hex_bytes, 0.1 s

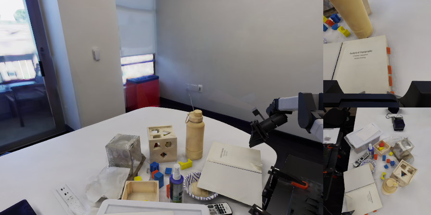R 442 536 819, -74 65 16, 40 23 89, 44. Camera 619, -1 37 93, 100 2 0

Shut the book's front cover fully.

7F8800808800800800609
